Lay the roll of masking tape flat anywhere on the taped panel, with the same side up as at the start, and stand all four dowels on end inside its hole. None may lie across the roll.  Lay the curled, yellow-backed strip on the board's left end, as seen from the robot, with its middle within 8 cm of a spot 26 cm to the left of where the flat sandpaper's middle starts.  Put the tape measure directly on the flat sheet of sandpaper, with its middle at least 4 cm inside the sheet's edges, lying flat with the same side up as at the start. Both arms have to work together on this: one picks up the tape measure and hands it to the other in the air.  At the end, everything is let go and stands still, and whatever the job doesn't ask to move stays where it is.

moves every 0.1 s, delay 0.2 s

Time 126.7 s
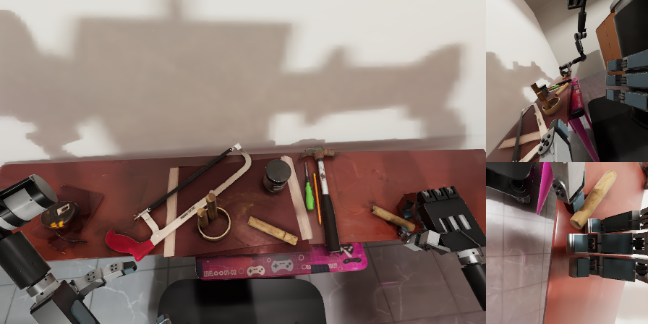C561 R627685307500600501451501413000e673591237 L453662261572514568570485430109e405551291 E500554

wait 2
R500492500e506494501
R500475500e517483502
R500470501e519480502
R501483501e510489501
R501496500
hold
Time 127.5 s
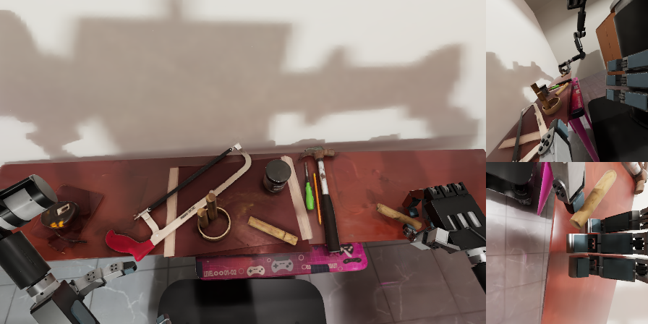C561 R627677306501600500451501413000e677586238 L453662261572514568570485430109e405551291 E500554

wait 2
R498499502500501501500e499501501
R493496507500504505500e496504501
R487492514500508510500e493507502
R481488519501512514500e489511503
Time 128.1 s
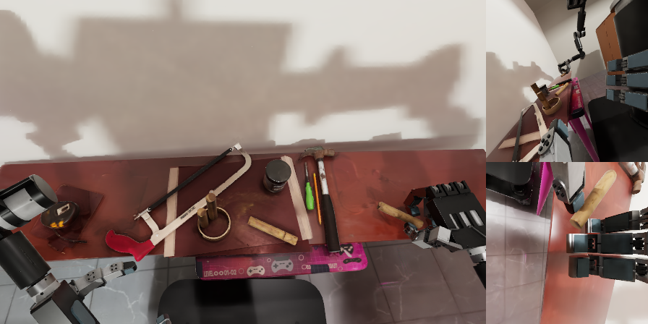C561 R626677307499600500450500413000e677586238 L453662261572514568570485430109e405551291 E500554

R477485524500516518500e485514504
R473483526499518523500e482515504
R471481528499520526500e478517505
R469481527497523529500e474518506
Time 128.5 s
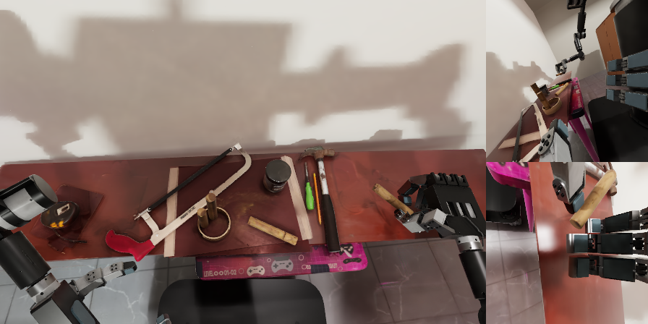C561 R618671315477597502436486424000e672591239 L453662261572514568570485430109e405551291 E500554

R467481524496524531500e471518507
R465483520494524533500e469517508
R462486515492524534500e467516509
R458488509490523534500e464515509
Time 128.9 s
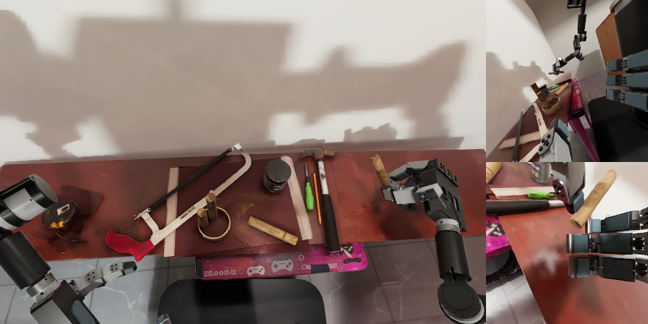C561 R605663325440579512428453450000e661598241 L453662261572514568570485430109e405551291 E500554

R453490503487522534500e463513508
R448491497485520534500e462511508
R444491491484518533500e462509508
R440489486483515531500e462507508
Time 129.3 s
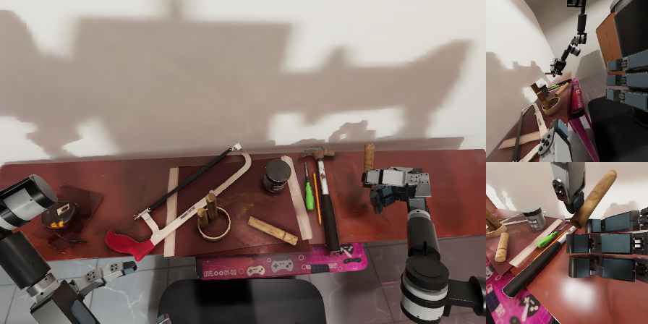C561 R587658328415545527449415483000e647604245 L453662261572514568570485430109e405551291 E500554

R437486481482512529500e463505508
R436483477482509527500e464503507
R438481474483507524500e466501506
R442479472484505521500e469500505
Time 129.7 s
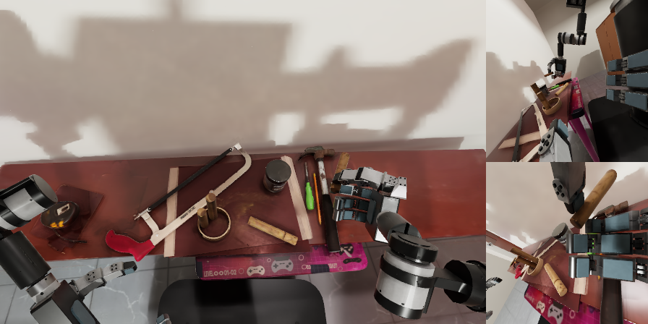C561 R559652320409511539495402517000e630606248 L453662261572514568570485430109e405551291 E500554

R447478473485502518500e472499504
R456478475487501515500e477498503
R465481479490500512500e482498502
R474486484493499508500e487499502
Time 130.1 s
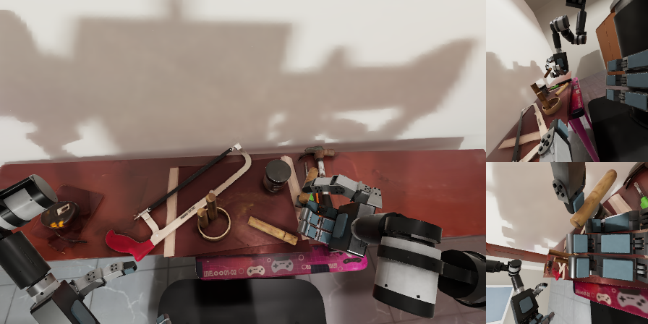C561 R540645310410497543520409536000e619606249 L453662261572514568570485430109e405551291 E500554

R485491491496500505500e492499501
R494496496e497500500
hold
hold
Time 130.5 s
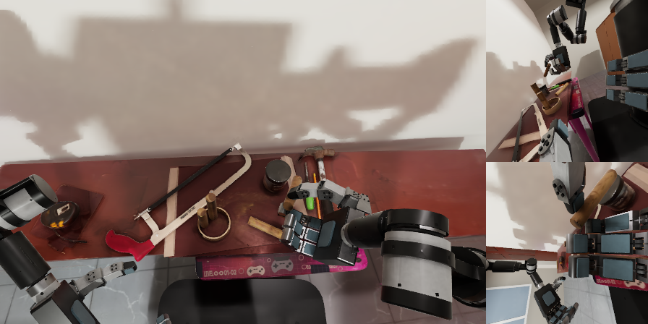C561 R531639305410492544529415544000e614606250 L453662261572514568570485430109e405551291 E500554

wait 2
R498502500498500500500e499499501
R492508499494501503500e496498503
R483515497488502506500e492497504
R474519495483503509500e488496505
